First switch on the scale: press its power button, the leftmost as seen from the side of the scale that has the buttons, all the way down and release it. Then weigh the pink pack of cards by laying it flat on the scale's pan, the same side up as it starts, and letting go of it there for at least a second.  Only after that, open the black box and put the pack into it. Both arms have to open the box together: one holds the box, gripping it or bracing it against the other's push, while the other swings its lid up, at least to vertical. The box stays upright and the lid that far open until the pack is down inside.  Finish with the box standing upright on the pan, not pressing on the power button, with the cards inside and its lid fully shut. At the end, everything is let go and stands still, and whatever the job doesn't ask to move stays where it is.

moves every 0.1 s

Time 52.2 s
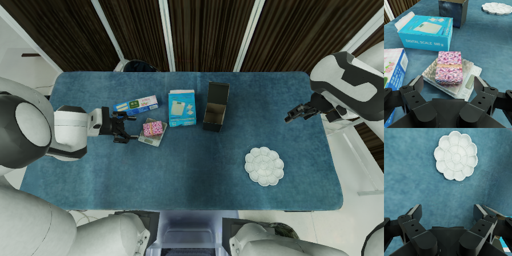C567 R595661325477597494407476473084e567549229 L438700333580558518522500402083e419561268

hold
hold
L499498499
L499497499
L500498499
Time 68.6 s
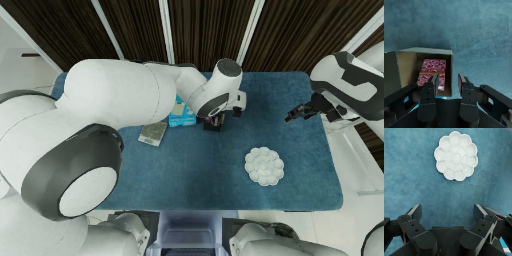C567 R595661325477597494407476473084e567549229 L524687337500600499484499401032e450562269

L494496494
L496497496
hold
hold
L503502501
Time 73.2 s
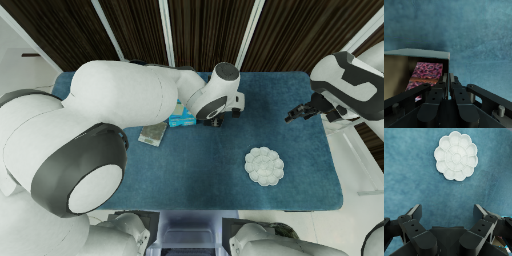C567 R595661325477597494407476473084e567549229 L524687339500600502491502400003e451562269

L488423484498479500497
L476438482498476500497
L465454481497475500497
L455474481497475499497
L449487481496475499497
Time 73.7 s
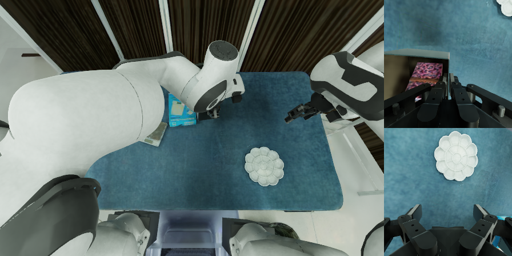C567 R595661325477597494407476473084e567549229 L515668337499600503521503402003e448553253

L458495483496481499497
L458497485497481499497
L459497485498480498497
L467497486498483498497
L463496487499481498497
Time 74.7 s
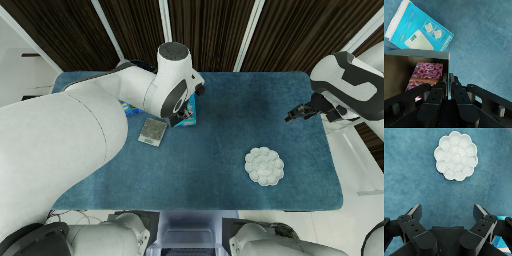C567 R595661325477597494407476473084e567549229 L485668334498600501564502423003e444549238

L464496488499481497497
L462496488500480497497
L469497488500483498497
L466499488500481498497
L464500488499478498497
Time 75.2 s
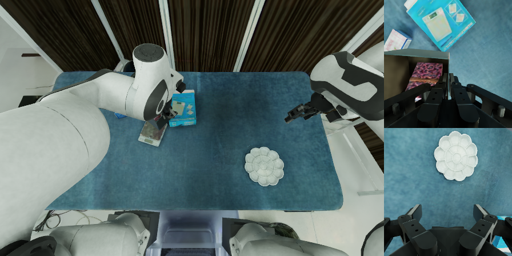C567 R595661325477597494407476473084e567549229 L471668333498600501580502440003e442548233

L467506489499477497497
L470512491500478497497
L483523493500481497497
L495531494499483497497
L505536495499487497497
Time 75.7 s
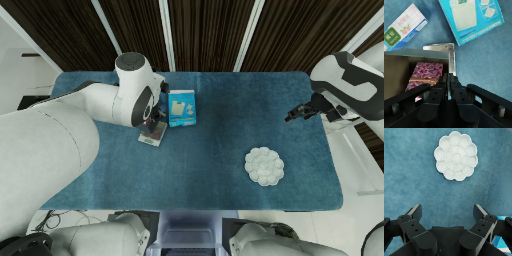C567 R595661325477597494407476473084e567549229 L461673332498600502593502463003e442548233

L510538498498491497497
L510532500497495498497
L509529501497498499497
L507525502
L506522503
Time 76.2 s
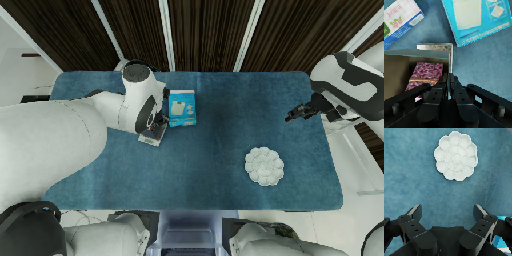C567 R595661325477597494407476473084e567549229 L463683331499600502595501469003e441549240

L505517502
L505515502
L504514502
L504514502
L505515502
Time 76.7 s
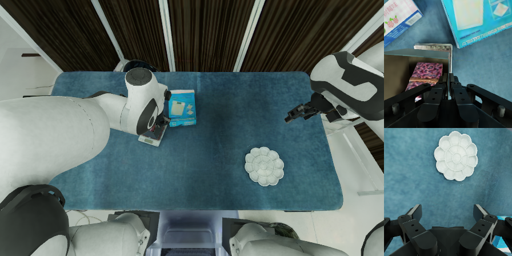C567 R595661325477597494407476473084e567549229 L463687332499600502595501469003e441550243

L505516502
L505514502
L505511502
L504508502
L504506502
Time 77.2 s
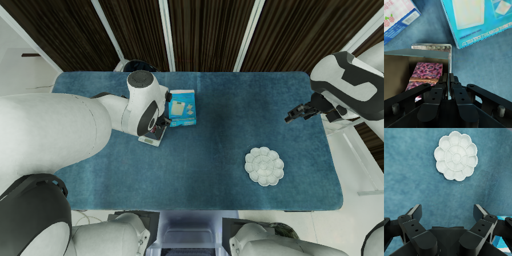C567 R595661325477597494407476473084e567549229 L464689332499600502595501469003e440550246

L503505502
L503505502
L503504502
L502503502
L501501501
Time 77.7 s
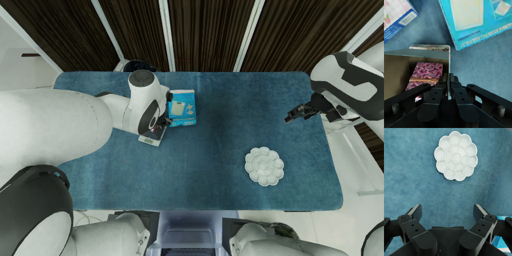C567 R595661325477597494407476473084e567549229 L465691332500600500595500469003e440551248

hold
L499498499
L499498498
L498498498
L498498498
L499498498
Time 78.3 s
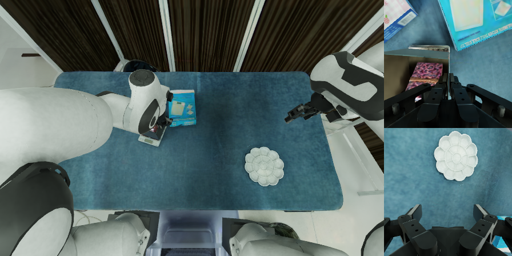C567 R595661325477597494407476473084e567549229 L465691332500600500595500469003e440551249

L499498498
L499498499
L499498499
L499498499
L499498499
L499498499
L499498499
L499498499
L499498499
L499498499
L499498499
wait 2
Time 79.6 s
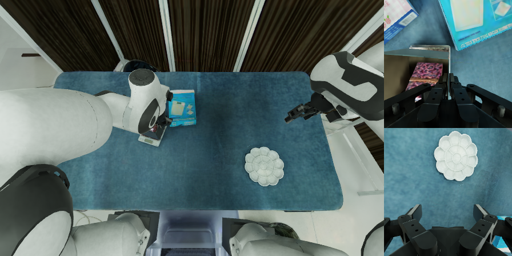C567 R595661325477597494407476473084e567549229 L464690333500600500595500469003e440551248

hold
L500501498
L500501498
hold
hold
hold
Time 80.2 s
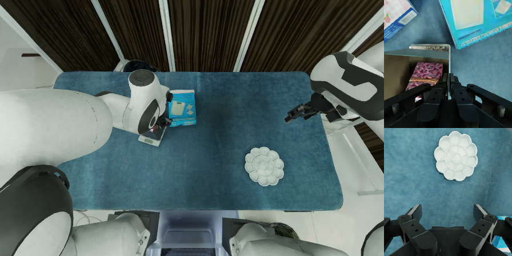C567 R595661325477597494407476473084e567549229 L464690332499600500595500469003e440551248

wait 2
L501504501
L501508501
L501508501500499499519
L501507502500499499519
L501506503500499499519
L502506503500499499507
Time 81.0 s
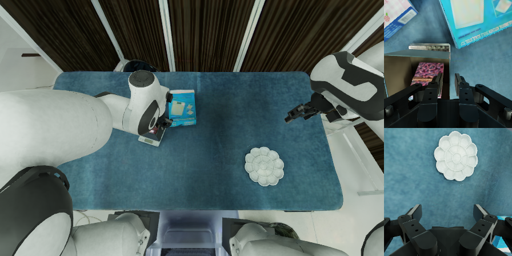C567 R595661325477597494407476473084e567549229 L464691332499600500595500469022e440551248

L502506503
L502506503
L502506503
L502506502
L502507501
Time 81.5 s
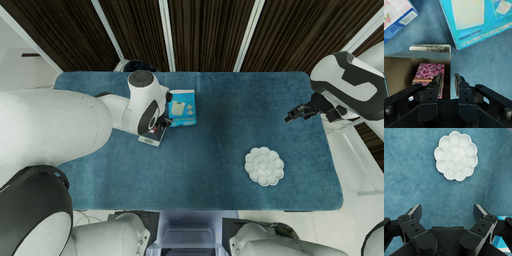C567 R595661325477597494407476473084e567549229 L464691332500600500595500469022e440551248

L502506501
L502505501
L502503501
L501500502
L500483503
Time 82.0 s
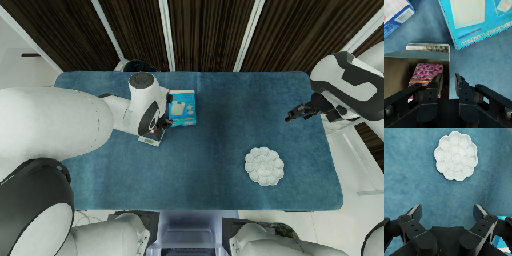C567 R595661325477597494407476473084e567549229 L465693332501600500595499469022e440551250

L499467503
L492458504500507501500
L485452502500514501500
L478451501500521500493
L474454500500524499493
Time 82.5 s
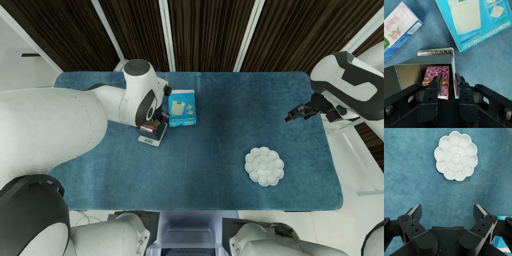C567 R595661325477597494407476473084e567549229 L461683336499600500590501457018e440550244

L473457500500526499490
L473459499500527499500
L474460499500527499493
L476460499499527498500
L477460499499527498492
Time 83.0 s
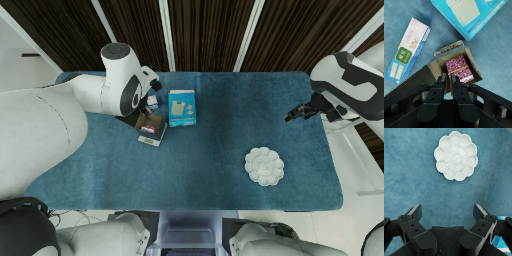C567 R595661325477597494407476473084e567549229 L450671339498600500571502430008e439548237

L477460500499528498500
L478460500499528497493
L478460499499528497500
L478460499499528497500
L478460499499528498500
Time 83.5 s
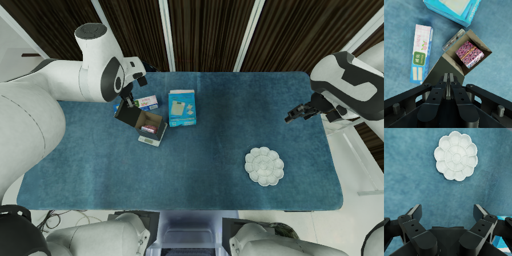C567 R595661325477597494407476473084e567549229 L439660343498600500543501410002e438548234

L479462499500528498500
L479464499500528498500
L477470499500529498499
L476475499499529499499
L475484500499529499499
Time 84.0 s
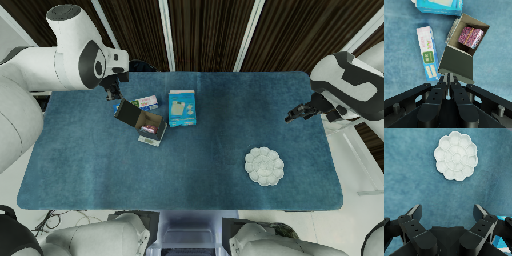C567 R595661325477597494407476473084e567549229 L430652346499600501511501401002e436548233

L475492500499529499499
L474503502499529500499
L473512504499529500499
L477523506499525500499
L481530507499521500499
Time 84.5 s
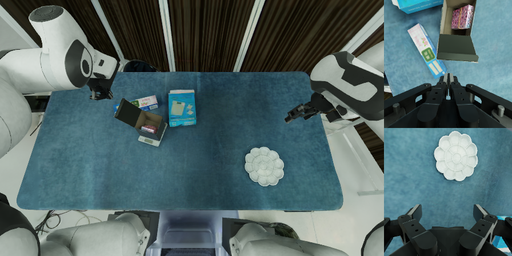C567 R595661325477597494407476473084e567549229 L420655347500600501479501402002e434548236

L490537504499514500499
L497540501499509500499
L510532496500506500499
L519522491500504500499
L532506486500504500499
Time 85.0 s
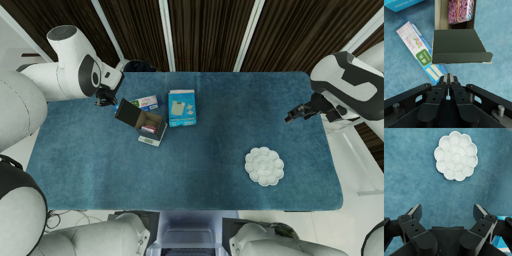C567 R595661325477597494407476473084e567549229 L421669348500600499471499404002e433550244

L541493483501503500499
L547486481
L549481478
L548482475
L548487471
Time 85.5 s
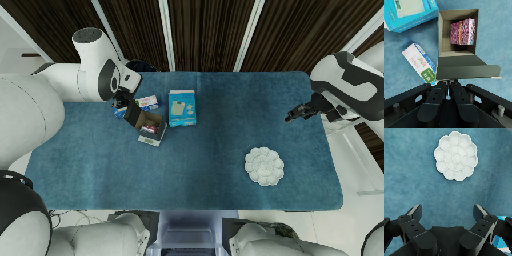C567 R595661325477597494407476473084e567549229 L437668345499600500469499405002e436549241

L547494470
L546500470
L541510474
L535518477
L523514481
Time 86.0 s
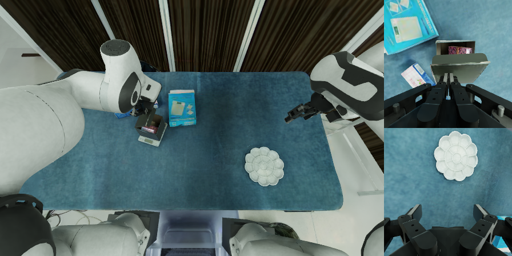C567 R595661325477597494407476473084e567549229 L452672339498600500468499405002e438549239

L518518485
L515519488
L515521491
L513516492
L512515494
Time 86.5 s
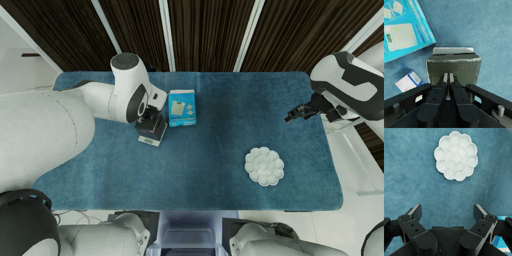C567 R595661325477597494407476473084e567549229 L455679336498600500469500405002e439549241

L510512495
L508509495
L507509495
L506509495
L505507495
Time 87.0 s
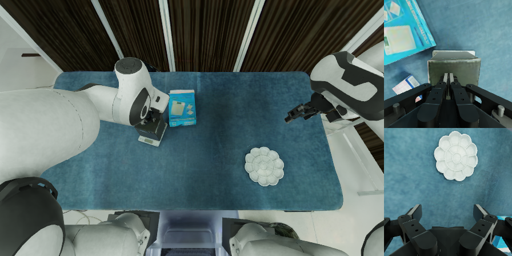C567 R595661325477597494407476473084e567549229 L457683336499600500469500405002e439550244

L504507495
L504506496
L504506496
L504506496
L504505496
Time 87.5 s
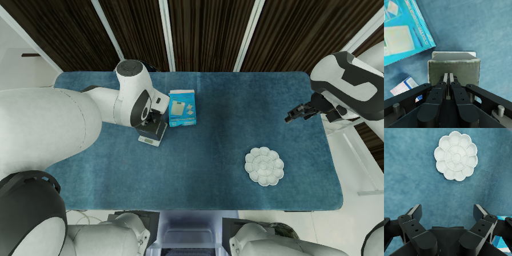C567 R595661325477597494407476473084e567549229 L457685336499600500469500405002e439550245

L504504496
L504504496
L504504496
L504504496
L504504496
L504504496
L504504496
L503490496500500499514
L503476496500500499510
L503462496500500499540
L503450494499500500538
